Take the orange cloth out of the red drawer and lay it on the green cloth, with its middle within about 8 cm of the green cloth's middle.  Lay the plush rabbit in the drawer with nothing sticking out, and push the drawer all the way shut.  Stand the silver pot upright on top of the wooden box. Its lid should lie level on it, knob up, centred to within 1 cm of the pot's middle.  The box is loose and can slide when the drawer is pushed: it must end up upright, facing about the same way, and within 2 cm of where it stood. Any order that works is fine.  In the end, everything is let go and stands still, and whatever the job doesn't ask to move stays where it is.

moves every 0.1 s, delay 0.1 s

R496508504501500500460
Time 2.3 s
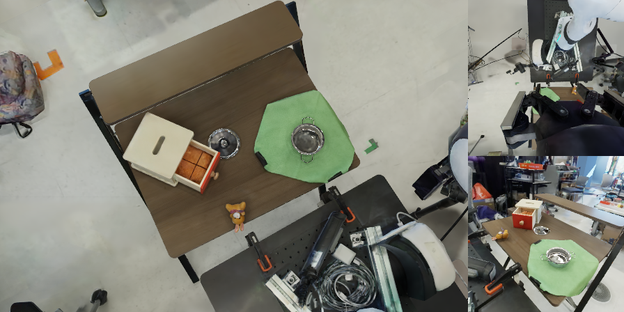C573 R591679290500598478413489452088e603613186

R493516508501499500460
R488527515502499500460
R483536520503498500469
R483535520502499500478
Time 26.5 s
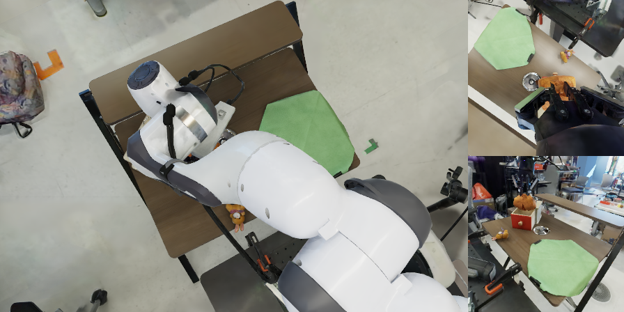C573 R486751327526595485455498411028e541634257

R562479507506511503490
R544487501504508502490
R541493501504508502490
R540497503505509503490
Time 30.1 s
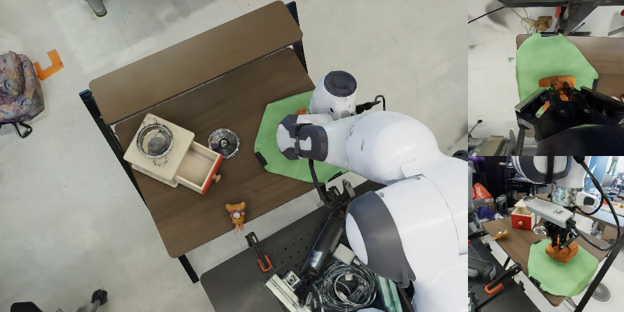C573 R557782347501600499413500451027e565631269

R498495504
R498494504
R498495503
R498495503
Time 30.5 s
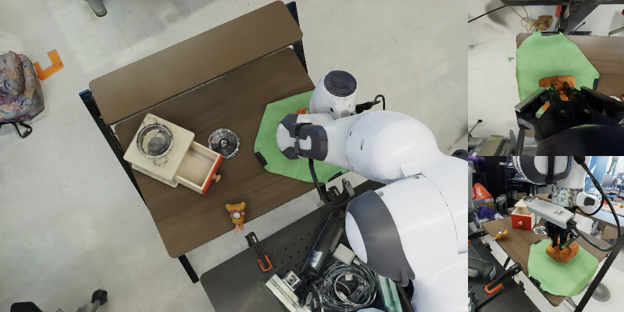C573 R557781347500600500413500451027e565631269

R499496501
R500496500
R500497499
R500497498
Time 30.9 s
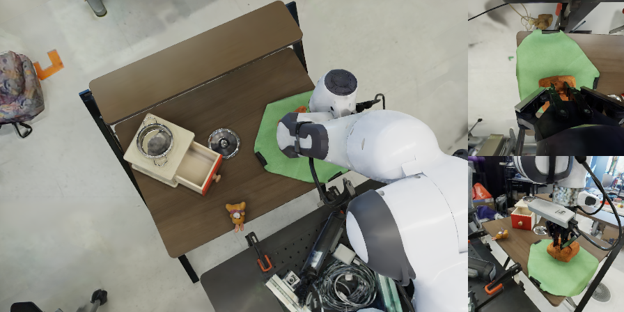C573 R556781348500600500413500451027e565631270

R499497498
R500497498
R500498498
R501499497
R501500497
R501500497
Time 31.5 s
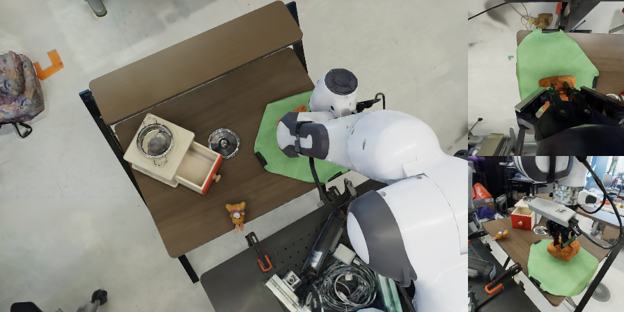C573 R556780348500600500413500451027e565631269

R501500497
hold
hold
hold
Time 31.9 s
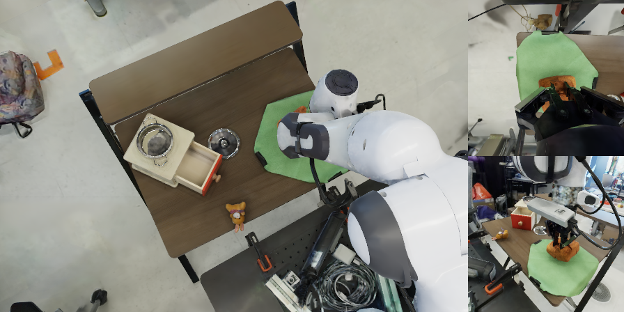C573 R557780348500600500413500451027e565630269

hold
hold
R500500501500500499534
R500500501500500499534
R500499501500500499534
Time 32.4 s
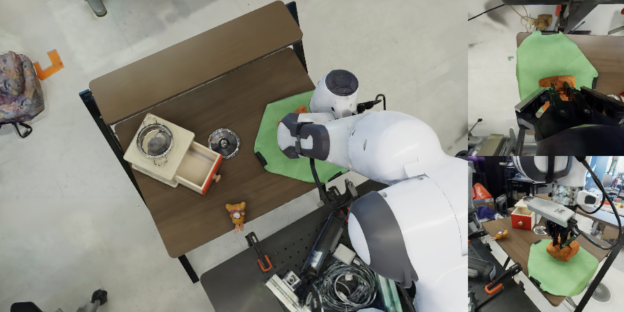C573 R556780348500600500413500451035e565630269

R500499501500500499526
R499491499500500499517
R498482498500500499508
R488480487499502499500
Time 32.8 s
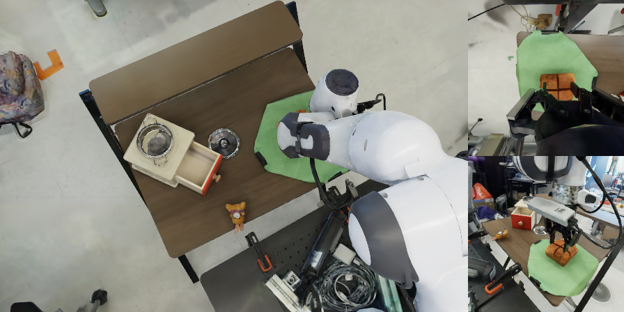C573 R556779348499600501413500451061e565629268

R480480474499505499500
R482485473498505498500
R479493467498506498500
R478498465499507498500
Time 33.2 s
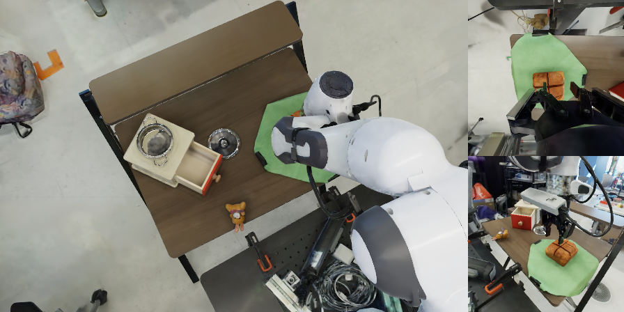C573 R549774343498600501411499454061e564626263

R476502463499509498500
R473503463500509498500
R472504464501509498500
R472503465501509498500
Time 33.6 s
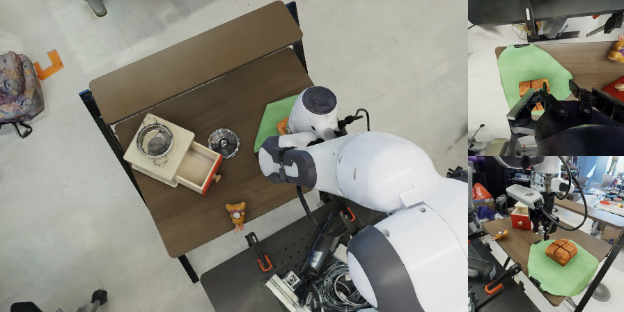C573 R541775333499600499409498459061e561624259

R472503466502509498500
R472503466502509499500
R472503466502510499500
R472503466502510499500
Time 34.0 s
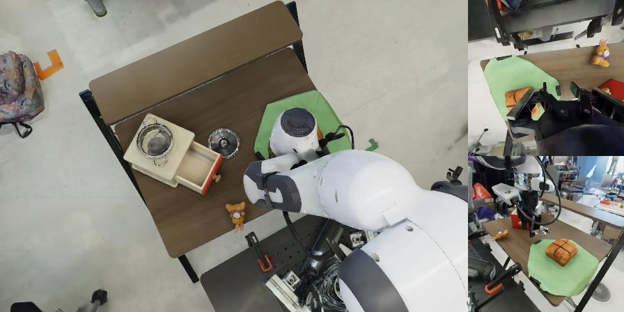C573 R531777322499600499406499466061e557622255

R471503467501510499500
R470503467501510499500
R470503467502511500500
R469503467502511500500
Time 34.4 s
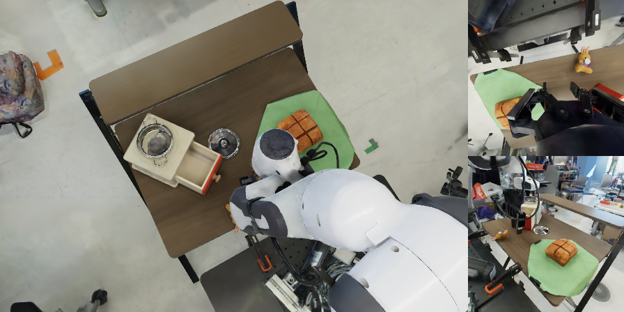C573 R521778311500600498404500474061e553622250

R471503469502511500500
R479502478501508500500
R483501482501507500500
R486501486501507500500
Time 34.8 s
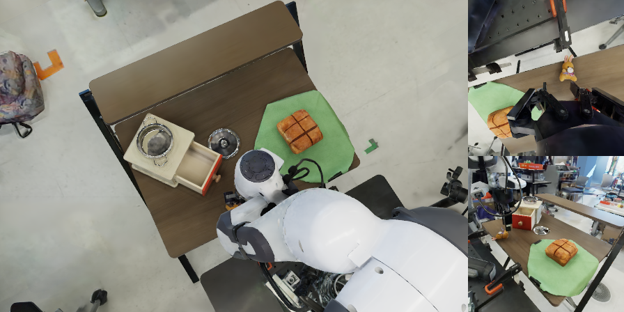C573 R511779301500600499402500481061e549622246

R487501487501507500500
R488502488501506500500
R489502490501506500500
R493502494502505500500
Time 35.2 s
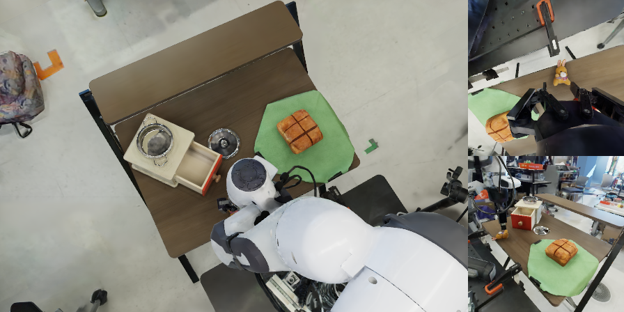C573 R508779297500600499401500484061e548622244

R494502495502505500500
R494502495501504500500
R494502495501504500500
R493502495501504500500
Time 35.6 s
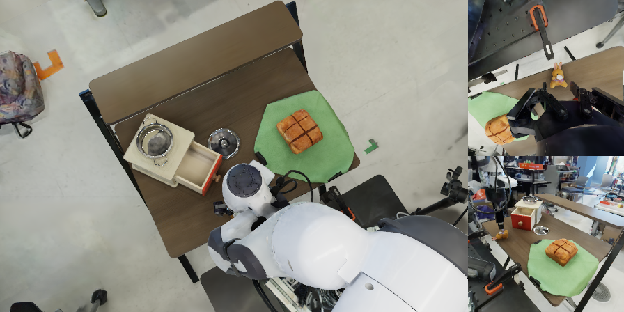C573 R506779295500600499401500486061e547622243

R493502495501504500500
R495502497501504500500
R497502499501503500500
R498502500501503500500
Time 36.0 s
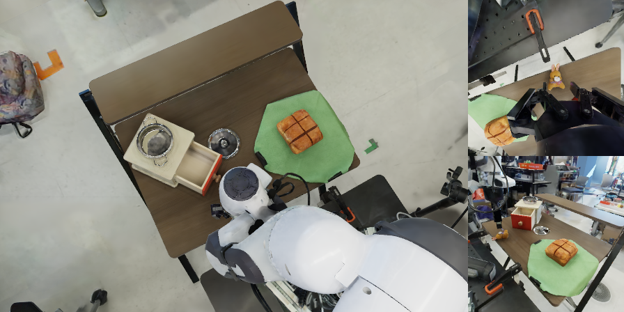C573 R504779293500600499401500487061e547622242

R499502501501503500500
R499502501501503500500
R499502501501503500500
R499502501
R500503501
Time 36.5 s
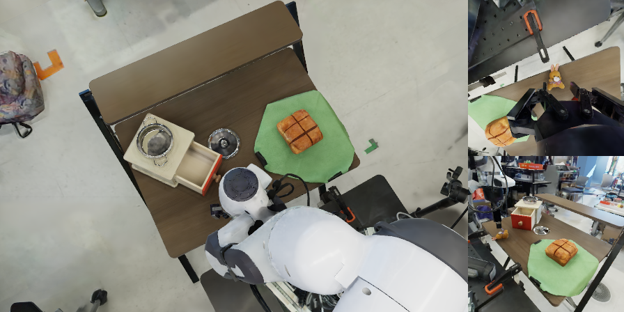C573 R504779293500600499401500490061e546622242

R501503501
R501503502
R501503502
R500502501
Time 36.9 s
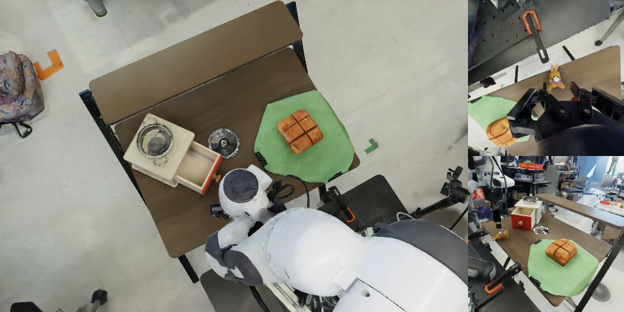C573 R504779293500600500400500490061e546622242

hold
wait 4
R499509501
R499518501
R499527500
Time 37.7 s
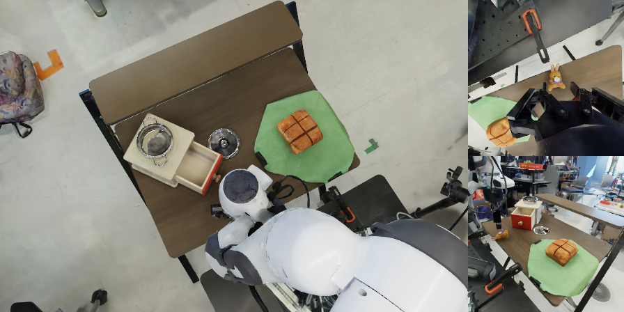C573 R504781293500600500400500491061e544623243

R498532499
R497530500
R497526501
R497521502499497501500
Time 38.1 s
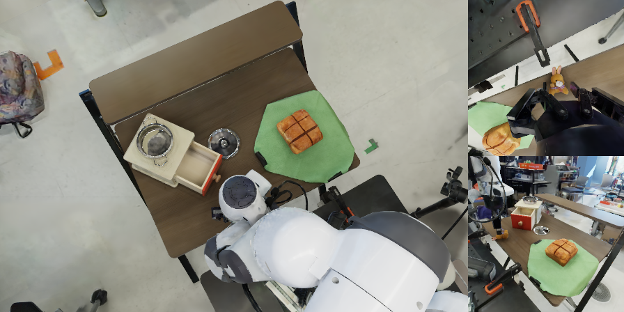C573 R505788292501600501400501492061e540627245

R497516502499497501500
R497512501499497501500
R497511501499498501500
R497510500499498502500
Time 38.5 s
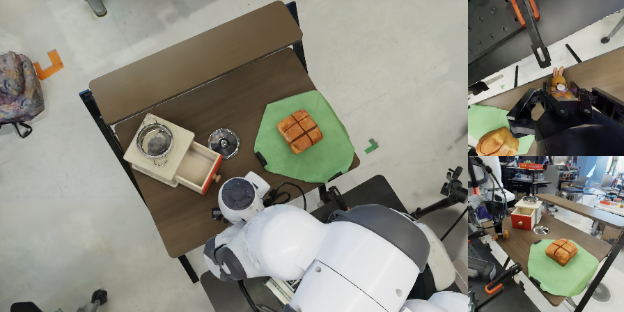C573 R505794293502600501400502492061e537631248

R497511500498498502500
R498509500498498502500
R498506500498498501500
R497504500499498501500
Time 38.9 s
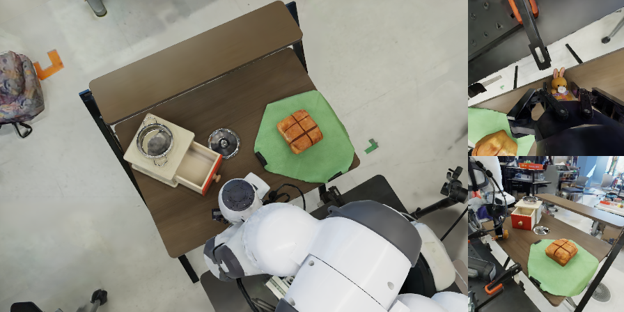C573 R505796293502600501400502492061e536633249

R496502499499497502500
R497501499499497502500
R497500499499498502500
R498500499
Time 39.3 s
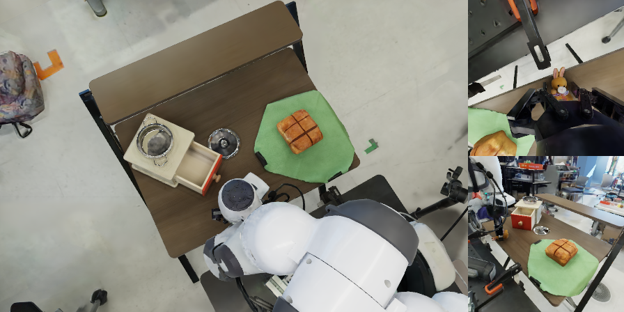C573 R504797293501600501400502491061e536634250

hold
hold
hold
R499499499499499500460
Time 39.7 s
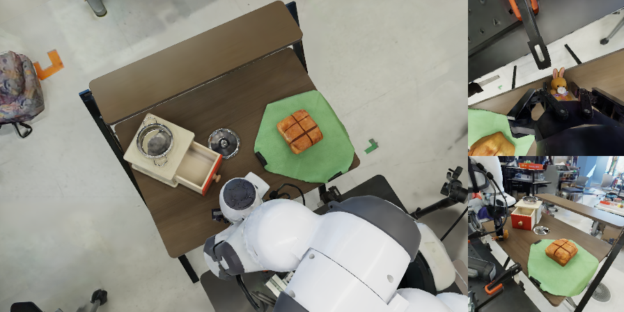C573 R504797293500600500401500490061e536634251

R499499499500500500460
R500499499500500500460
R500499499500500500460
R500499499500500499461
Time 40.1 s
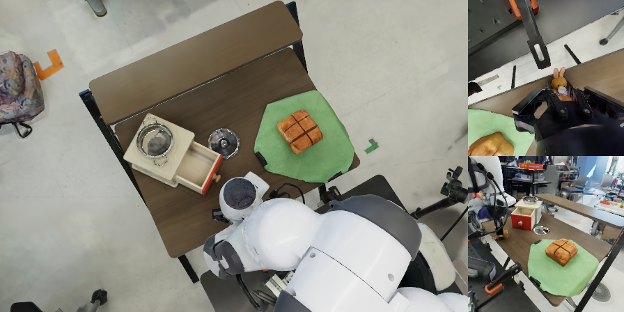C573 R504797293500600500401500490037e537634251

R501499499500500499465
R501499499500500499466
R501498499500500499466
R500489499500500499466
R501479500
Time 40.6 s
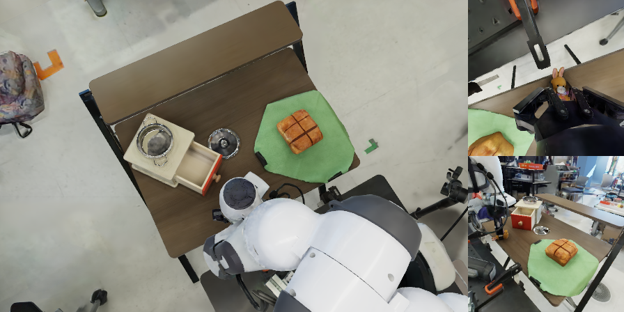C573 R504797293500600500401500489034e537633250

R500462500500497500490
R501448500500493501490
R501435500502486502490
R502428500503480502490
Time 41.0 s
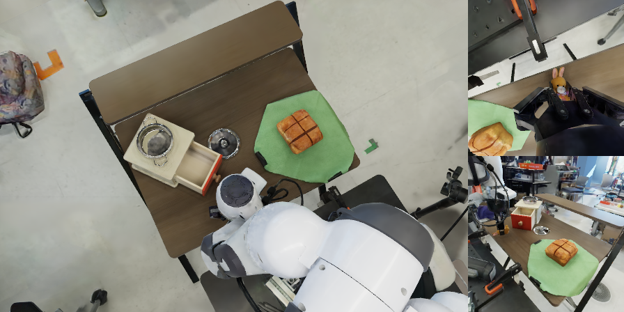C573 R501787296498600503401499484034e541627246

R501430503504476502490
R498436505504474502490
R493448512504474502490
R489458519504474502490
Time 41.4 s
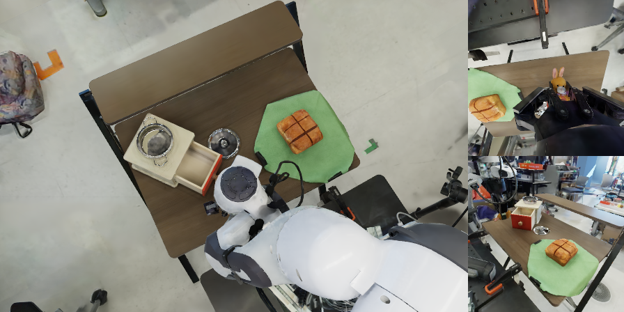C573 R498770299494600507407497463034e551619240

R486471524504473502490
R483481529505473502490
R479490533505473502490
R474497535504473502490
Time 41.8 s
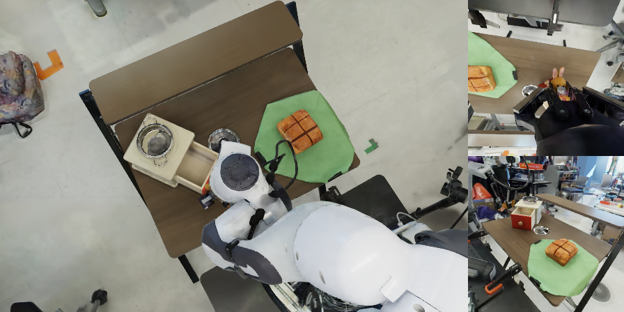C573 R492759307487599511423497437034e555616240

R470505538504475502490
R469511538503477502490
R473514533502481501490
R476515529502485501490
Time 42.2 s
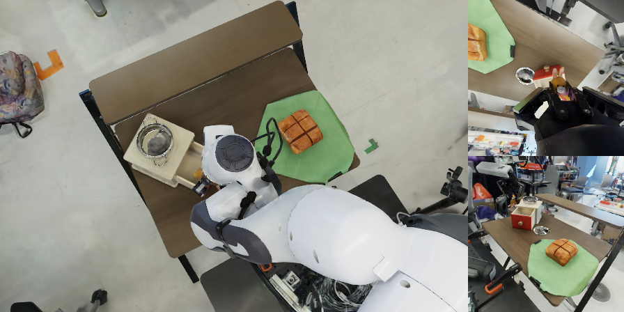C573 R485759315482598512438498421034e554619244

R479514524501488501490
R481513520501490502490
R484511518501491502490
R487509516501493501490
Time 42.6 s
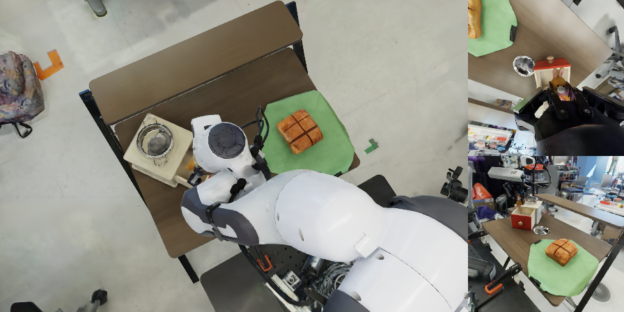C573 R479762322479597512449500414034e550623250

R490507513500495501490
R491506511500496501490
R491506510500496501490
R492506510500496501490
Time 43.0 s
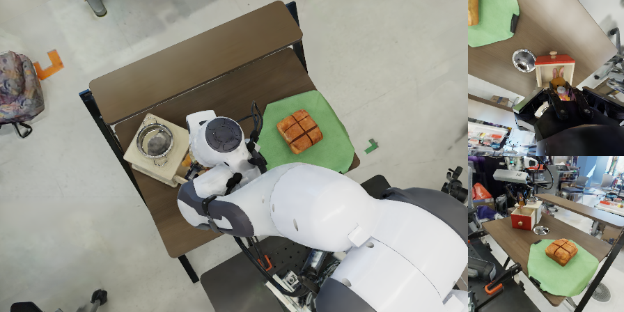C573 R477763325478597512453500412034e549626253

R492506510500496501490
R493506509500496501490
R494505508500497501490
R496505506
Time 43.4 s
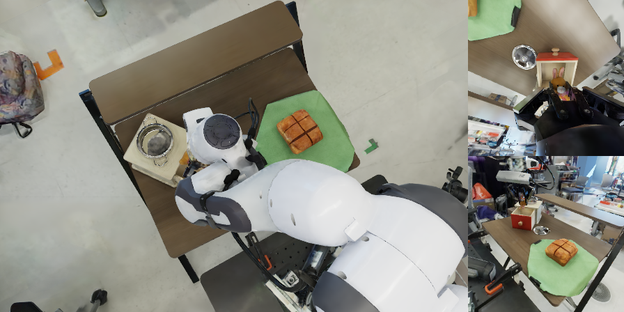C573 R475763326478597512456501410034e549627254

R497504504
R498503504
R498503503
R498503503
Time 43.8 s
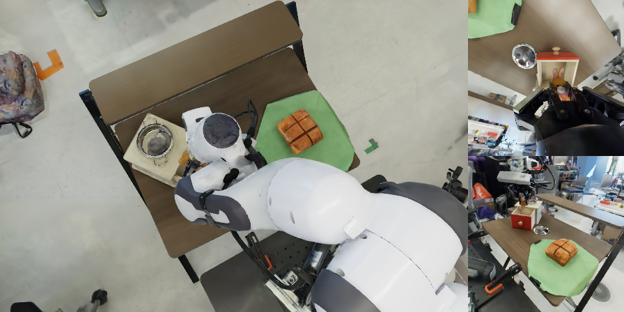C573 R475764327477597512457501410034e549627255

R499503503
R499502502
R499501502
hold
